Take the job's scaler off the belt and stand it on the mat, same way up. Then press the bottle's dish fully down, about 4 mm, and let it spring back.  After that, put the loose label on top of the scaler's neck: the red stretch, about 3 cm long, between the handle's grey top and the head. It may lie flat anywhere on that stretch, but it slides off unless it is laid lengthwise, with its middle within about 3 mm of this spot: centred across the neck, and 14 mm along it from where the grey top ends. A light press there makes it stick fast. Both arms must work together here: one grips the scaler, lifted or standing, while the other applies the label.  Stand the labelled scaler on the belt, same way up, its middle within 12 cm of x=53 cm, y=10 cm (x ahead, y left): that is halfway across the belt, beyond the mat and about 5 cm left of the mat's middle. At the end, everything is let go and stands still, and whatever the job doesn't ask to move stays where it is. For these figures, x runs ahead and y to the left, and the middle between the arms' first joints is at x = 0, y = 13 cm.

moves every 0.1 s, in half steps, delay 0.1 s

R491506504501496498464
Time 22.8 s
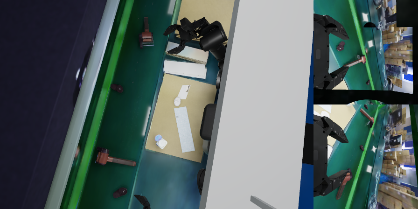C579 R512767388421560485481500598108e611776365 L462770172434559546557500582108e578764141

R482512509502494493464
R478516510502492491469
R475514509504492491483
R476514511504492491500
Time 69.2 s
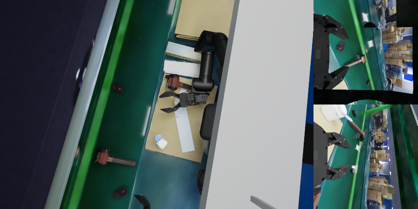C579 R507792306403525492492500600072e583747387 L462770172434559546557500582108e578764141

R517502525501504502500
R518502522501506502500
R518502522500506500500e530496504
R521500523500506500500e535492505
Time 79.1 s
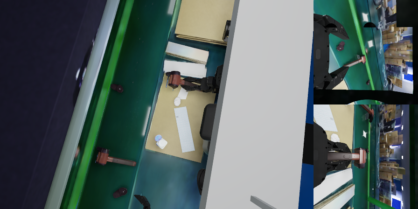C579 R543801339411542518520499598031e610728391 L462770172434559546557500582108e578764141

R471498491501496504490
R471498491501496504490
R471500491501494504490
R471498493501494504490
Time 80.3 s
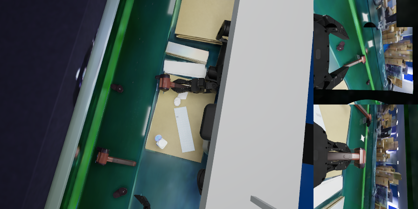C579 R526800334407536510510500599031e606731391 L462770172434559546557500582108e578764141

R471498491
R475500492501496502490
R474498488
R473498491501496502490
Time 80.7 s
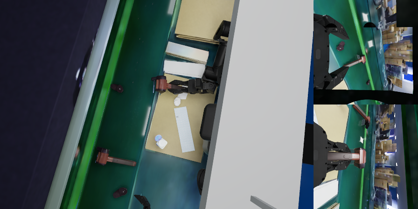C579 R521799333407535507508500600031e603733391 L462770172434559546557500582108e578764141

R470496489
R471498491501496502490
R472498489
R472498489501496502490
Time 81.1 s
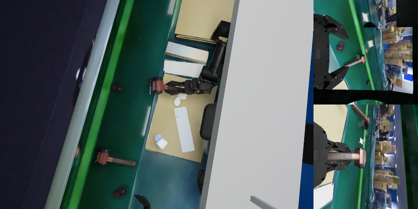C579 R515799331406534505505500600031e601734391 L462770172434559546557500582108e578764141

R470496487499494502490
R473498493
R475498492501498502490
R474498488501496502490
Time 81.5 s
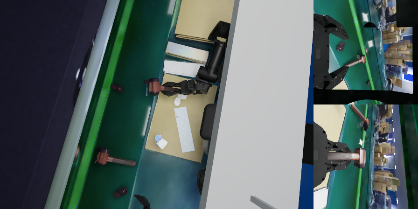C579 R510798329406533502502500600031e599735391 L462770172434559546557500582108e578764141

R472498487
R470498489501496502490
R470496487
R470498489500496500490
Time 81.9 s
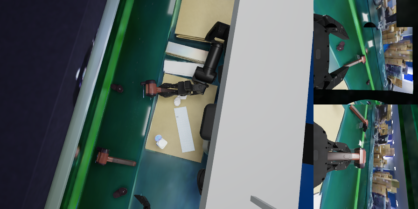C579 R505798326405532500500500600031e596737391 L462770172434559546557500582108e578764141

R472496487
R475496492501496502490
R475498490
R473500491500498500490
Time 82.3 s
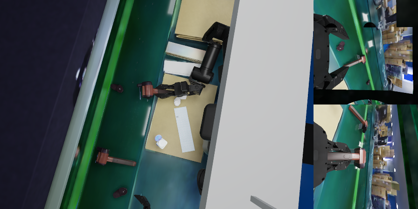C579 R499798324405532497497500600031e593738391 L462770172434559546557500582108e578764141

R471498485500496500490
R472498487
R472498487500496500490
R470498487
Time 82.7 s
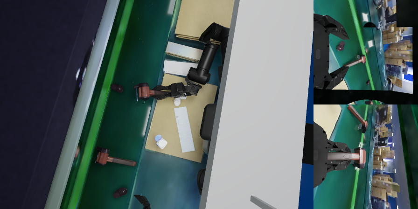C579 R494798321405532494494500600031e589740390 L462770172434559546557500582108e578764141

R470496487501496502490
R474498488
R476500488500498500490
R474500486501496498490
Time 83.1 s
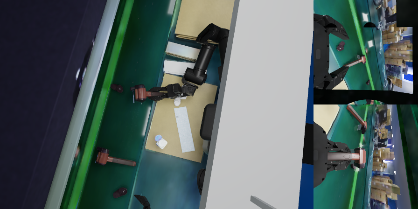C579 R489798319406532493492500600031e585741390 L462770172434559546557500582108e578764141

R471498485
R470498487500496500490
R471500485
R472500489500498500490
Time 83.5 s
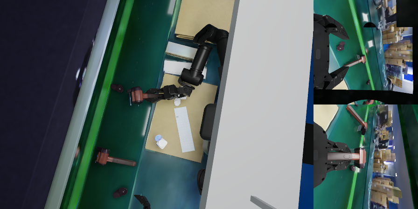C579 R484798316406533490489500599031e581742389 L462770172434559546557500582108e578764141

R472500487500496500490
R474500488
R474500488500498500490
R474502486499496498490
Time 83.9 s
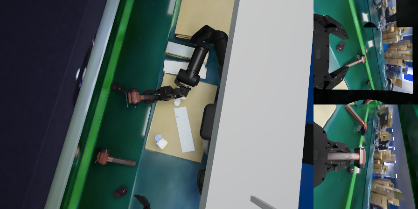C579 R479799314407534488487500599031e577743388 L462770172434559546557500582108e578764141

R471502485
R471500485502496499490
R473502484
R472502487499496498490
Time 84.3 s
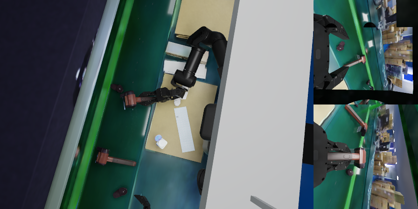C579 R474799311407535486485499599031e573744386 L462770172434559546557500582108e578764141

R471504485
R474500488502498499490
R476504488501496498490
R474506486
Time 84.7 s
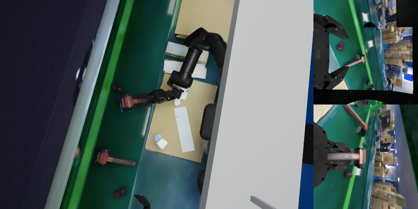C579 R469801308409537483482500598031e569744385 L462770172434559546557500582108e578764141

R472506487500498500490
R475508484499496498490
R474508486501496498490
R472506487501496498490
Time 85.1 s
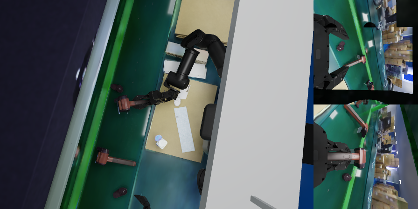C579 R464803306409538482480499598031e565745383 L462770172434559546557500582108e578764141

R473506484
R476506488500498500490
R478510487499496498490
R479514489
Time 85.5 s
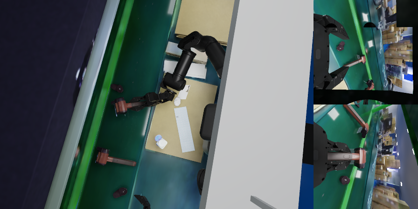C579 R460805303411540479477500597031e561746381 L462770172434559546557500582108e578764141

R477514490501496498490
R477516485
R477514490500498500490
R478514487499496498490
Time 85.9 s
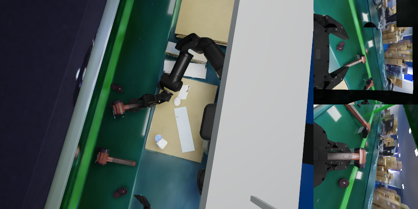C579 R455808300411540477475499597031e558747378 L462770172434559546557500582108e578764141

R481514491
R484508494
R488510493500498500490
R490514492
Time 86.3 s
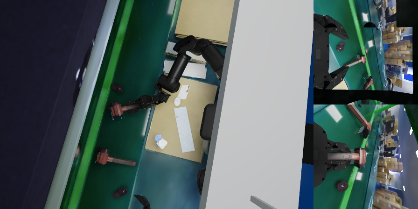C579 R453811299412542476473499596031e556749376 L462770172434559546557500582108e578764141

R490514494
R492512494499498498490
R495512495
R493512496
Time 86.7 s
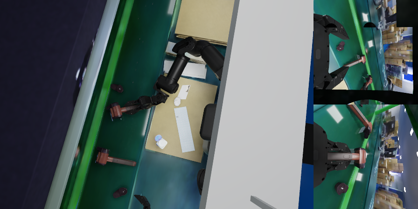C579 R451813298413542475472499596031e555750375 L462770172434559546557500582108e578764141

R495510495
R495510495
R495508495500498500490
R497506495
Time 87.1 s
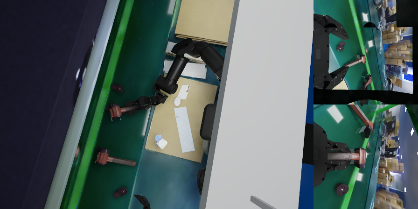C579 R450815298413542475472499596031e554751374 L462770172434559546557500582108e578764141

R498506499
R499508498
R499508498
R499508496
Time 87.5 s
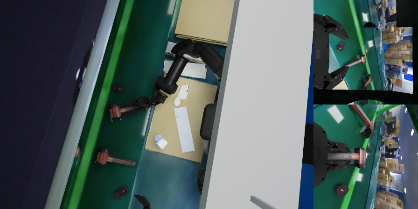C579 R450816298413542475471499596031e554751374 L462770172434559546557500582108e578764141

R499508496
R499508496
R499508496
R498508499
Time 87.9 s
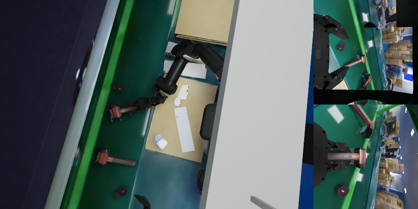C579 R450818297413542475471499596031e553752373 L462770172434559546557500582108e578764141

R499508498
R499508498
R499506496
R499502496
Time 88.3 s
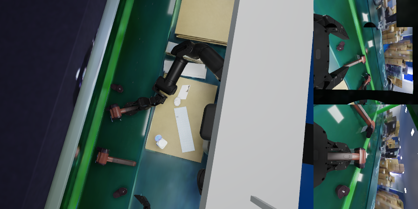C579 R449819297413542475471499596031e553753373 L462770172434559546557500582108e578764141

hold
hold
hold
L502500531496510491460
L502500562491522480460
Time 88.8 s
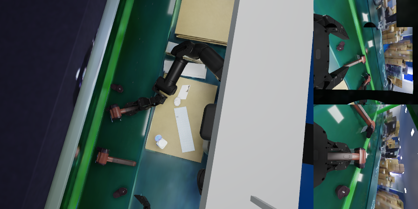C579 R449819297413542474471499596031e553753372 L463771175437561547559499581104e575762139

L500496546492518486460
L501500543493514487463
L506504561491518482479
L502498555490518486488e444442477
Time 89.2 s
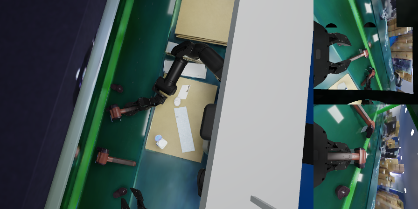C579 R449819297413542474471499596031e553753372 L463770187452572551570496572054e564753134

L503500551491514488500e450440484
L508506560490514484500
L510506568489516482500
L509506566490514486500
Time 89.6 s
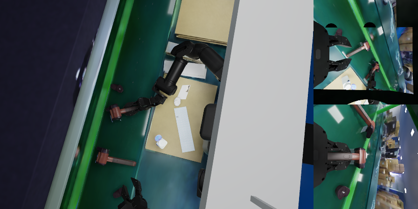C579 R449819297413542474471499596031e553753372 L465771200466579551577492564050e552740132

L509508564491512490500
L509510566493512489500
L506506540494508493500
L508510537495506495500
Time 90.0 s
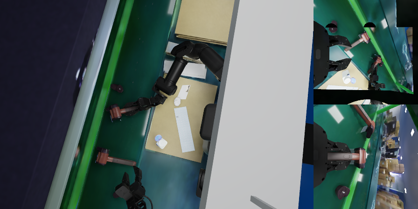C579 R449819297413542474471499596031e553753372 L467772212476584549581490557050e541725133

L513512559497506495500
L517518564496508491500
L512514538496504493500
L512516538497502497500
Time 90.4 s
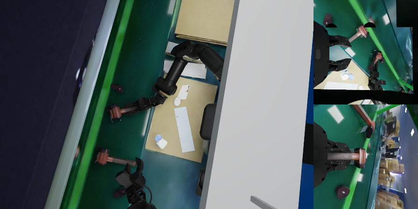C579 R449819297413542474471499596031e553753372 L470774224481586548583488554050e535714136

L517518556497502497500
L526522566497504495500
L519518540e474484517
L521520540e477494514
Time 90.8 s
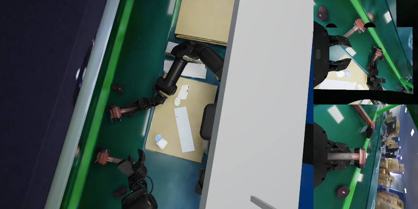C579 R449819297413542474471499596031e553753372 L473777234484587547584487553050e529707140

L525520555499498498500
L533524564
L523518539
L527520538497498497500
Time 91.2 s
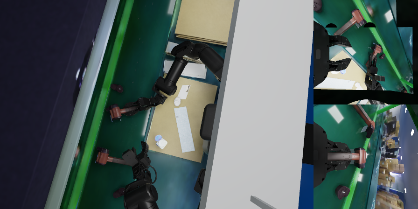C579 R449819297413542474471499596031e553753372 L478780245484587546583487554050e524704144

L528522552498494499500
L539530560498494499500
L529522538
L532522535497496497500
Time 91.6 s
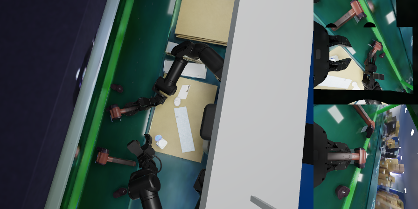C579 R449819297413542474471499596031e553753372 L483784255482588545580487558050e518701150

L533524547498490499500
L545530554497490497500
L534522536497494497500
L536522534495490497500
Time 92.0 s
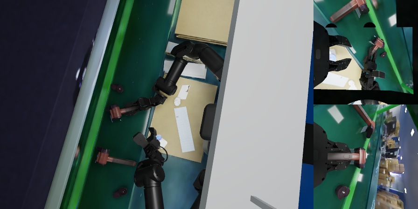C579 R449819297413542474471499596031e553753372 L488788263480589542576487564050e513700157

L540526543495482497500
L556532549495484495500
L539522531495492495500
L541522530494490493500
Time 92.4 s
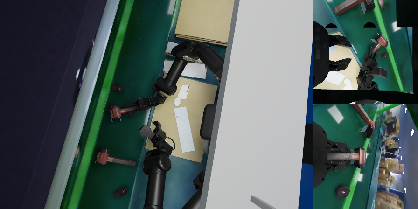C579 R449819297413542474471499596031e553753372 L496794272477591535568489573050e504700169

L543526538492478494500
L558530539492480492500
L559530534491478488500
L559530534488474487500
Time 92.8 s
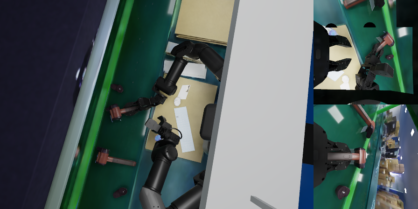C579 R449819297413542474471499596031e553753372 L504799279477594525552491585050e498703184

L545520528493484489500
L546520525494484487500e482548550
L548526525490472484500e481568563
L561530527490472478500
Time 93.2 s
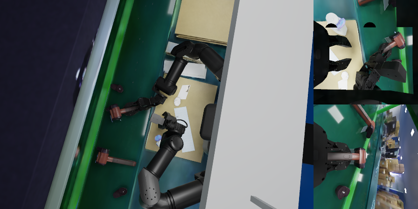C579 R449819297413542474471499596031e553753372 L513804284482597514536493593050e493711198

L559528526489472476500
L551526520489470476500e496588540
L550524518493472475500e502600524
L555528514495472472500
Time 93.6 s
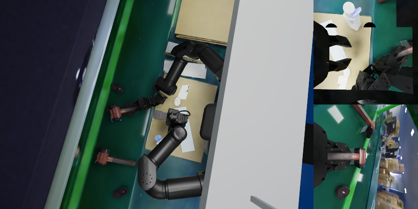C579 R449819297413542474471499596031e553753372 L524810287497600505515496599050e492726207

L553526511495472472500
L546526509495474472500e516588500
L537526507498478476500e520590489
L532522504499484480500
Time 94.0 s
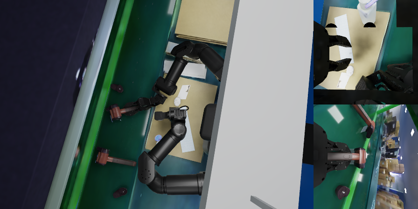C579 R449819297413542474471499596031e553753372 L533815289515599502497498600050e494741209

L519518501500488485500
L513520501499490490500
L510520499498492492500e514540490
L509514502500494494500e514538490
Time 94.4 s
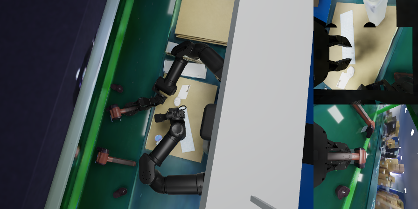C579 R449819297413542474471499596031e553753372 L536819289522597503490499599050e496749207

L510514499500496494500
L506510500501496496500
L504510501501496496500
L504510501500496494500
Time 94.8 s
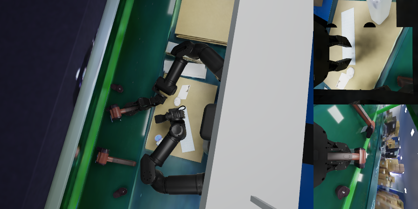C579 R449819297413542474471499596031e553753372 L538821289526597504487499599050e498754206

L504510499498496494500
L502506499
Le505514497
Le505512497
